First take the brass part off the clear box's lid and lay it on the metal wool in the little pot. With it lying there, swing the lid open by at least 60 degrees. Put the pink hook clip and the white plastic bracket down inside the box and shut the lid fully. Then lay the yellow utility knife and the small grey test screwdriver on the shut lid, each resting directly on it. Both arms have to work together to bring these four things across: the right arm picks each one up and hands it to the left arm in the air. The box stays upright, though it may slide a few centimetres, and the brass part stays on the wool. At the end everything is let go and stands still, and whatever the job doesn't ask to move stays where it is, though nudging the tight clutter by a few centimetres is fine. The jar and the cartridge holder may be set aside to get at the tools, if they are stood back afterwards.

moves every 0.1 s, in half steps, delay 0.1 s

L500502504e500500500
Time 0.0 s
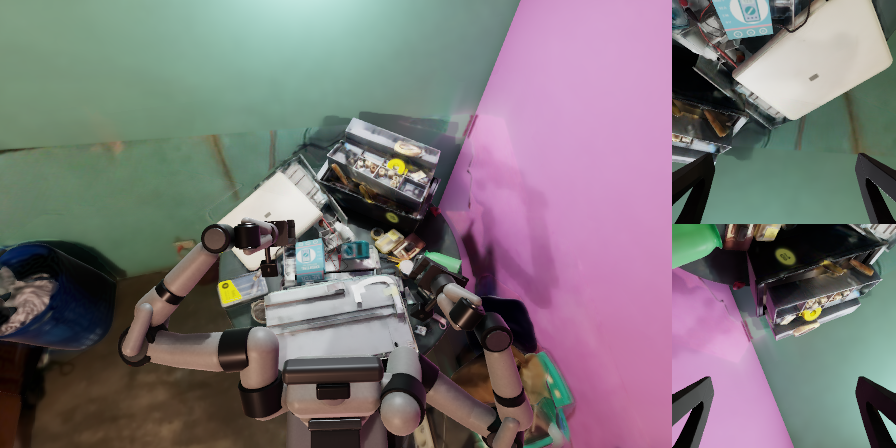C558 R562720356497560580412460527089e599749264 L456726382498584554400502493089e395710301

L497510512498502496500e500496500
L491522524494504492500e502492498
L483534529492504490500e502488498
L475548531490504490500e504486496
L465564526486504489500e504482494
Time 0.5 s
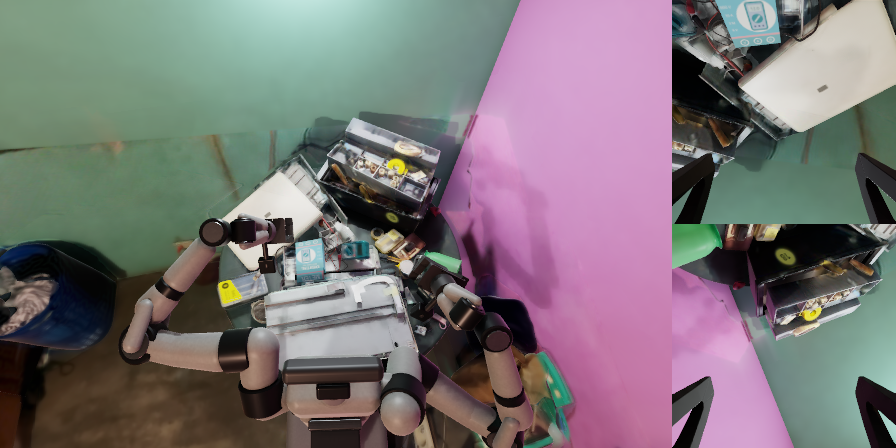C558 R562720356497560580412460527089e599749264 L455732386504586550400508495089e396709301

L451578518480504489500e506480492
L440588503478504491500e506478490
L431594487476502491500e505478488
L423594469474500493500e505480486
L418592452472498495500e505482486
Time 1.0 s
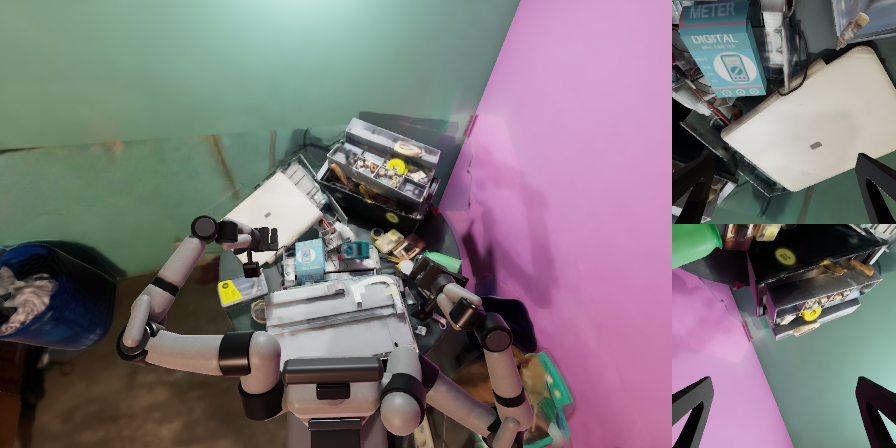C558 R562720356497560580412460527089e599749264 L443755387516593532402518498089e397705300

L419582440472496495500e505482486
L425568435472496495500e505484486
L435550439478494497500e505486488
L450532454484494497500e503490488
L469514471490498498500e500494492
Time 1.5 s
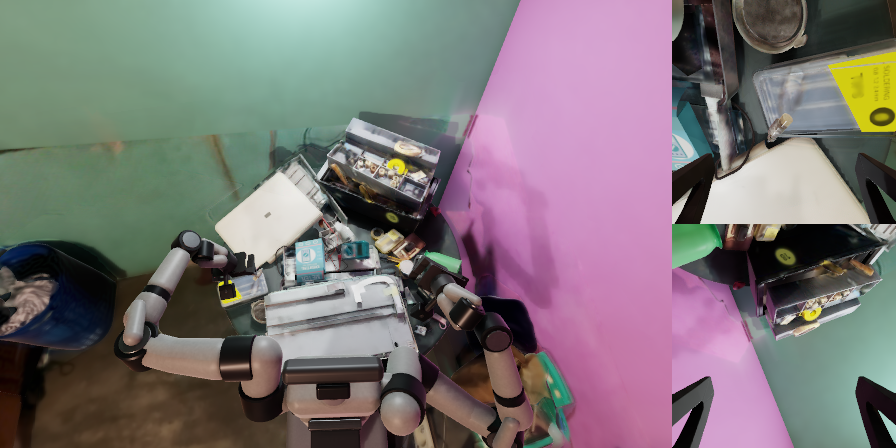C558 R562720356497560580412460527089e599749264 L423778370521598505403521489089e398702297

L484502489e500496496
L498496498
hold
hold
hold
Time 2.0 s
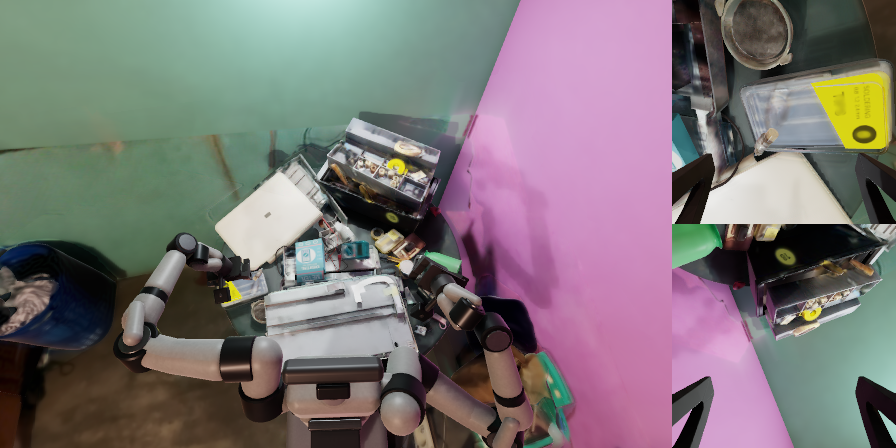C558 R562720356497560580412460527089e599749264 L421780368522598503403522488089e399702298

hold
L517522533503528514460
L537546566505556526460
L564560585503568524466
L565572569499568522486
L542582542500538510500
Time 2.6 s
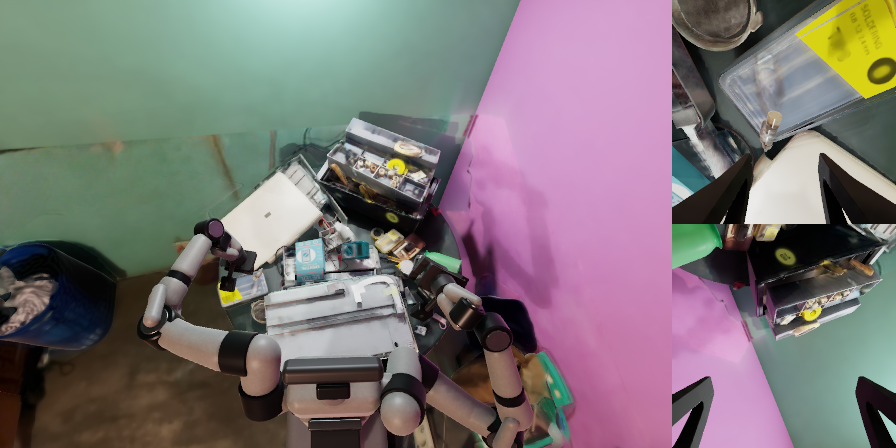C558 R562720356497560580412460527089e599749264 L425787381502600502403502525041e402714311

L533590513498510498500
L512574495e508532506
L504548498e506504502
L502512508
L497496514
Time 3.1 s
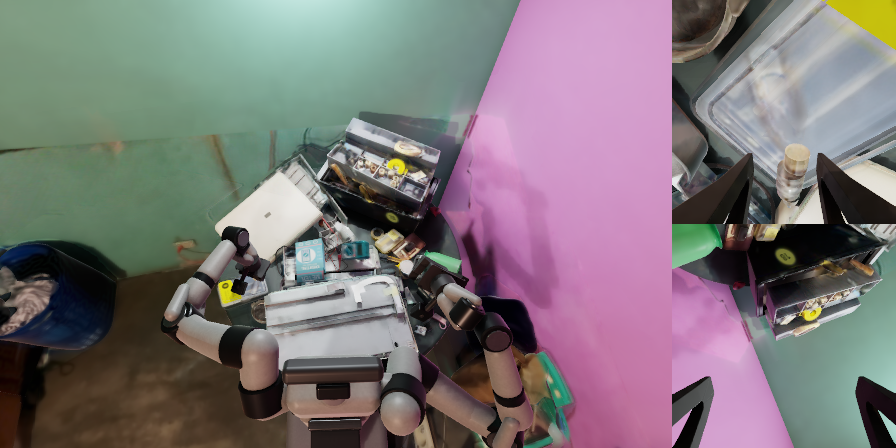C558 R562720356497560580412460527089e599749264 L430804382501600498407501536040e406729318

L500498508
L500500508
L502500506
L500498506
L500498504
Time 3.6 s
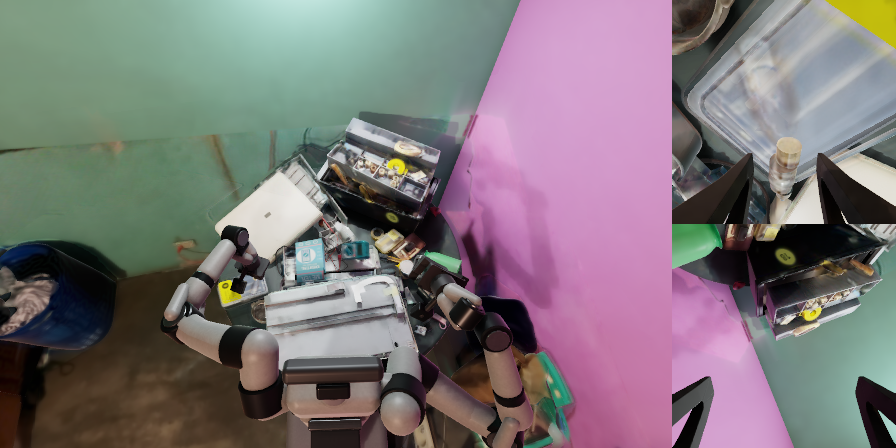C558 R562720356497560580412460527089e599749264 L429803383500600500407501536040e406728318

hold
hold
hold
L500500500500500500494
L500500502500500500494
L502500500500500500489
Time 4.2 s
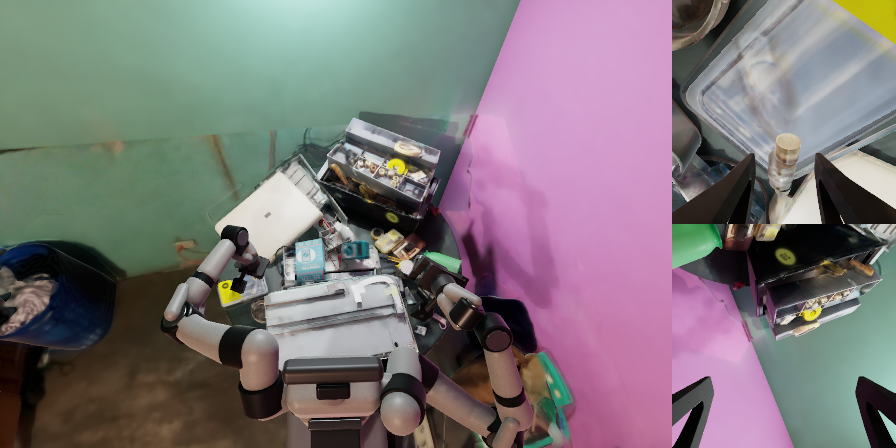C558 R562720356497560580412460527089e599749264 L429803384501600500407501535037e406728318

L500500500500500500489
L502502500500500500489
L500502500500500500489
L500500500500500500489
L500500500500500500491
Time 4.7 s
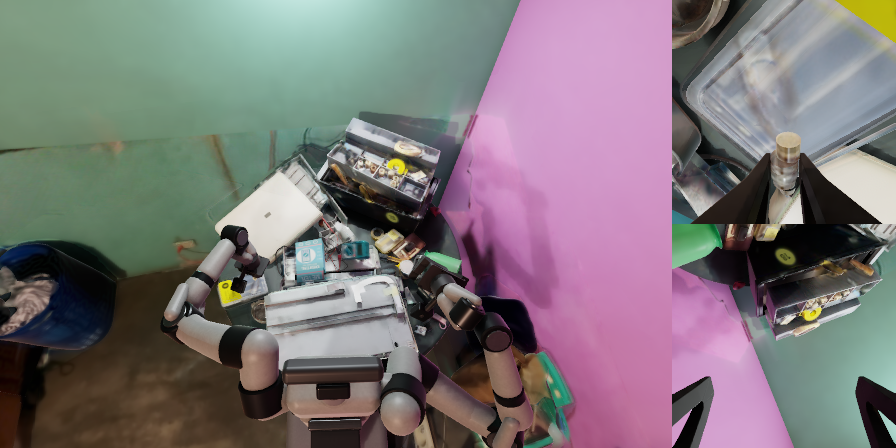C558 R562720356497560580412460527089e599749264 L429803384501600500406501535017e406728318

L500500500500500500494
L500500500500500500494
R471512533486478505500 L500480498500500500504
R443522564473458511500 L498460496
R427534575462450506500 L489448477499480482500
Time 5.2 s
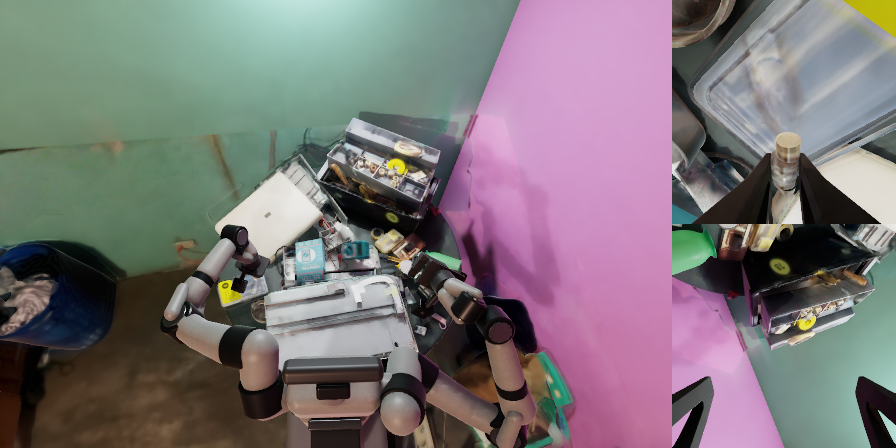C558 R559723360487566574412458522089e601745268 L431801384502600500406502535017e405726317

R425536569460452498500 L482448459498460466500e468418445
R437552557450458492500 L478474419494456466500e460414412
R450564546444464488500 L489490393495460468500
R497568528441482479500 L503502384495464468500
R532568511441496473500 L503516378491462468500
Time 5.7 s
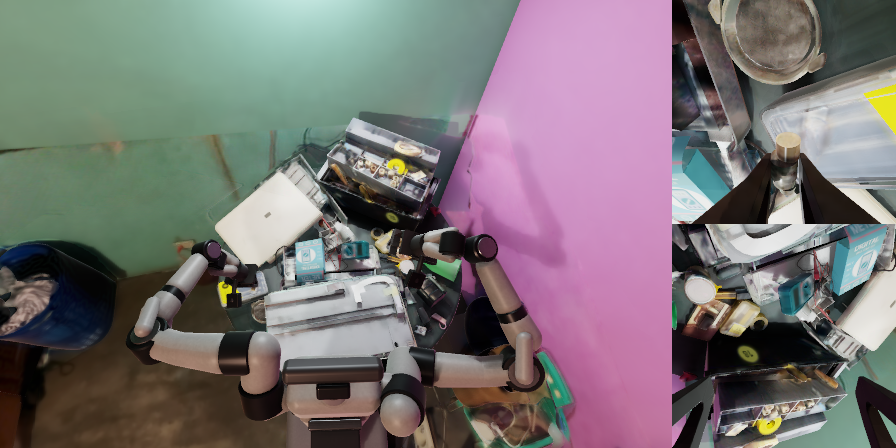C558 R546737375470590530406466508089e606724295 L432794367531595503405530506017e398710302

R566548491451510478500e501444526 L510540412493474480500
R587534478459520480500e512412493 L522560447496488492500
R598500462469526481500 L531556479
R604480451473530483500e458282448 L527544487
R616476419469536483500e437272431 L512522499
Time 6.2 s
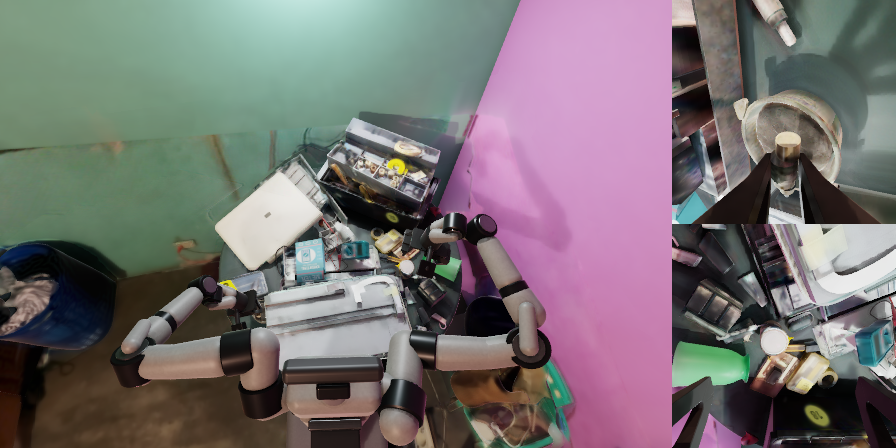C558 R561750375485599498404486526089e605708301 L436805351542591505410542490017e396707291

R639470396469544483500e424286419 L504508500
R618464411479538485500e435340423
R583462440492528490500e455398440 L498504498
R535466484504512492500e477458471 L498504498
R498486502
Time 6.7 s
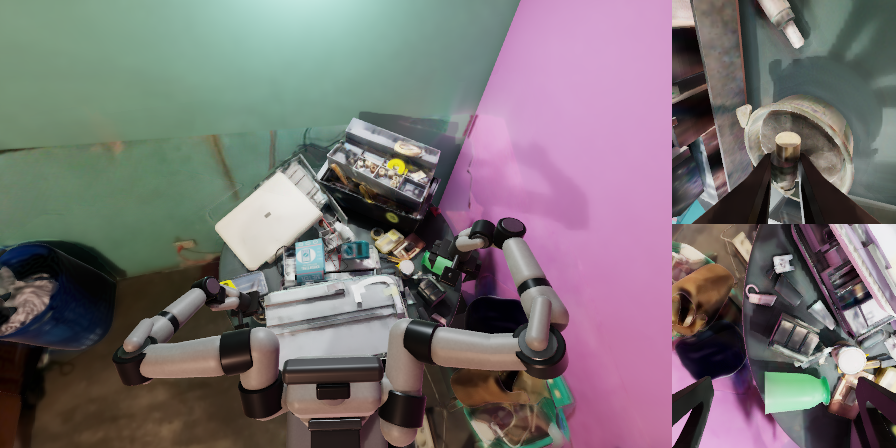C558 R580749362493598483411501546089e596680293 L438806352543590506410543490017e396708292

R498502498
R496502498
R498502498
R498502498
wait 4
R511530476493526512494 L496492500500500500540
R522558455489552524494 L494486500500500500540
R532568447489562524489 L474448499500500500535
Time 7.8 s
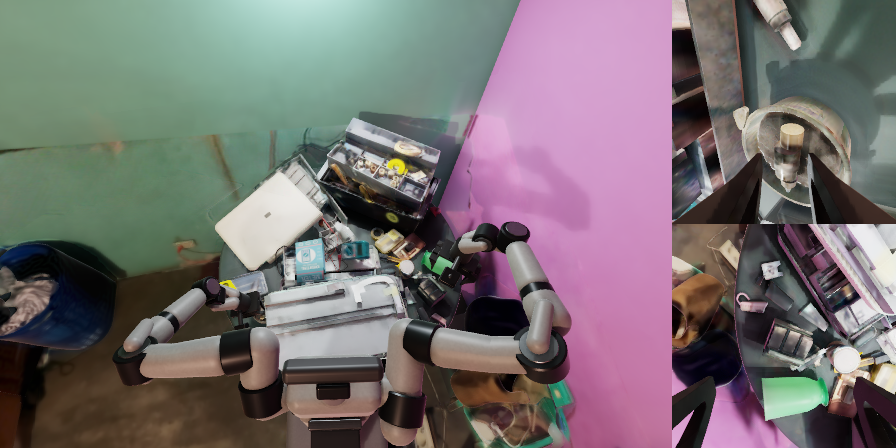C558 R580751359483597483418495557085e595678290 L437807352542591505410542490038e396708291

R526556455493560524489 L454410498502498500516
R524556457491558524489 L452416508500474500506
R522566457489560524489 L464444510498452498500
R520568463489562524489 L470470503494440496500
R516574461487562525489 L470476503492434496500
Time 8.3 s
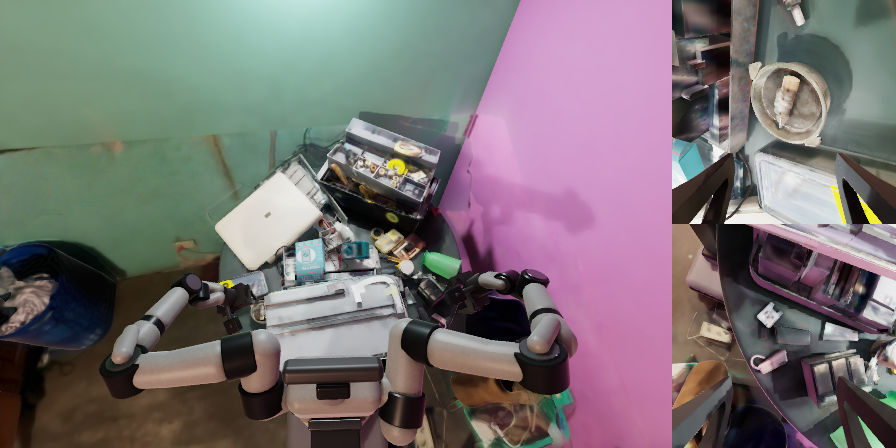C558 R585769347452587492462488592062e593677286 L429793352541590513415543469063e397698283

R516576465489562526489 L471472513494432498500
R514578463489562528489 L471472511494432498500
R505576468487560527489 L470474509494432496500
R495576474487556527491 L467474511494432496500
R472576493493532514500 L469476511494432496500
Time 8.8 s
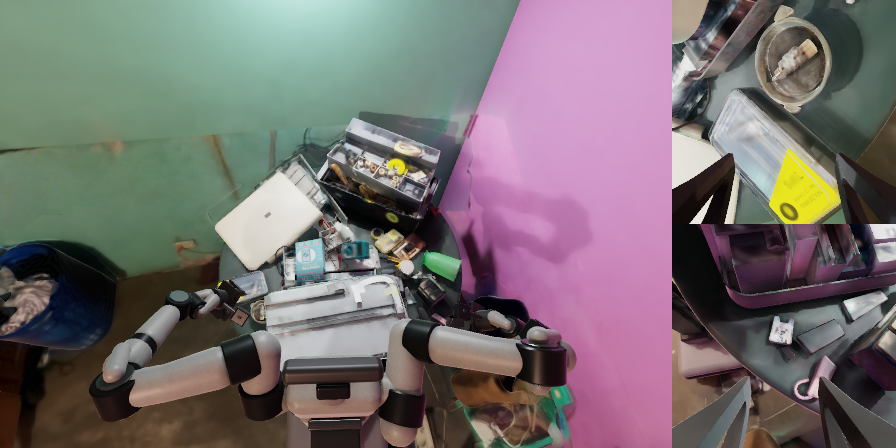C558 R588788337434573516520496598040e596683288 L422789354530591529452541423063e401690273

R454582502498508504500 L474476509494434496500
R447558514 L476478507494434496500
R459540512e511528519 L478480509496432496500
R482518507e503510514 L482484509496432496500
R498508498 L484486509494434496500
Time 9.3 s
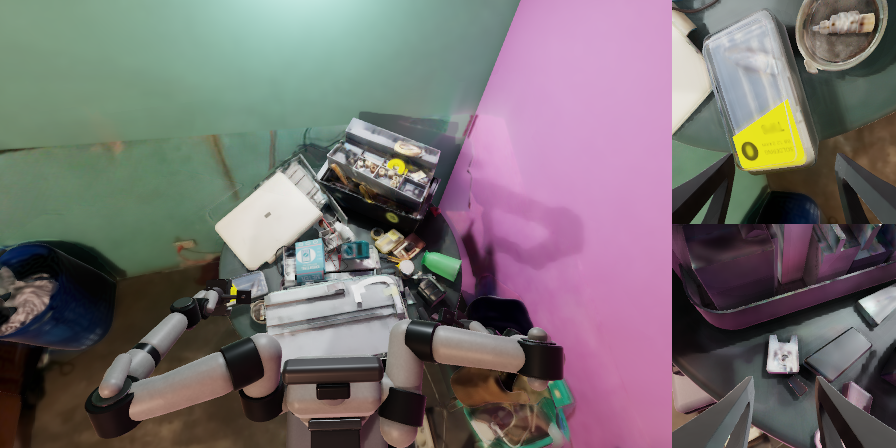C558 R578802339431569522529498596038e601693292 L414785356511592537509536407063e403687268

R506504494 L479510521498460496500
R506502496 L479536533502488498500
R506502498 L479540527
R506502498 L495534516
R504502498 L503524518
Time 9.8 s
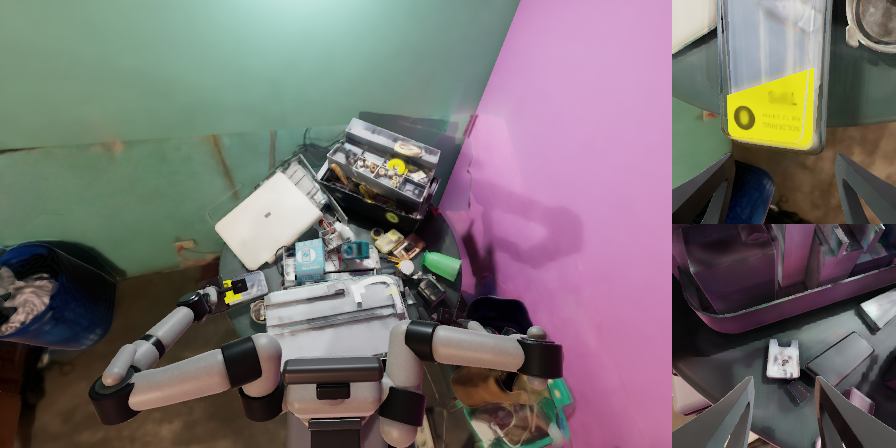C558 R577803339431569522529499596038e601693293 L407790359501593536533533412063e401690273

R504502498 L499524518
L501512514
L506500510
L506494510
L504494508
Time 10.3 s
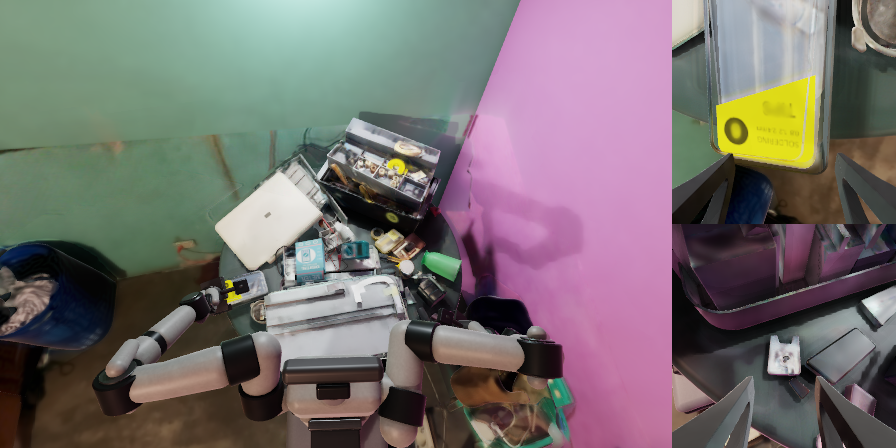C558 R578803339432570521529499596038e601693293 L407796361503593535533533411063e400693276

L504494510
L504494508
L504496506
L502498502
hold
R496502502498500498500 L500502504
R490506504 L498504504
